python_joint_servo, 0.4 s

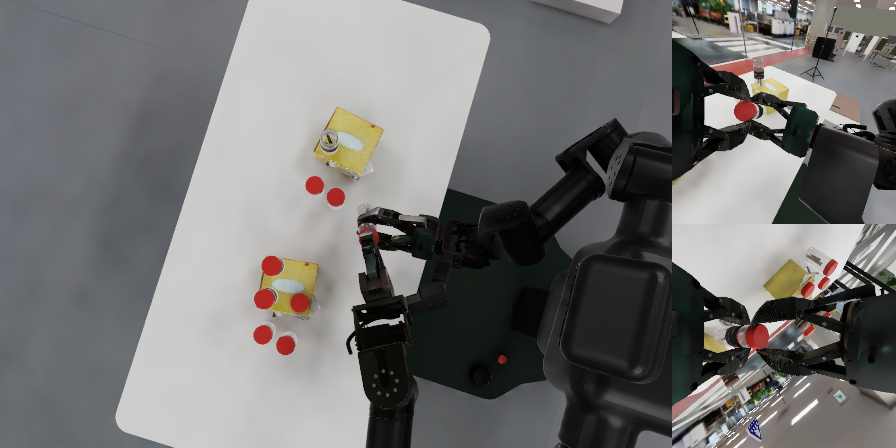R joints 8 -27 52 -126 28 47 -30, 411 -54 136, 98 11 -19, 22 -65 73, 38. L joints -83 53 -108 -129 -8 18 -23, 383 -30 169, 27 -68 -69, -48 53 -70, 41. Camera 441 39 1372, 2 -6 -100, -95 -31 0
right.servo_j([0.138, -0.469, 0.909, -2.202, 0.482, 0.818, -0.521])
right.gripper.move(0.038)
left.servo_j([-1.444, 0.929, -1.891, -2.249, -0.136, 0.306, -0.401])
left.gripper.move(0.041)

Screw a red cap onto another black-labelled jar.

right.servo_j([0.137, -0.468, 0.914, -2.209, 0.483, 0.829, -0.516])
right.gripper.move(0.024)
left.servo_j([-1.448, 0.932, -1.892, -2.248, -0.135, 0.302, -0.401])
left.gripper.move(0.063)
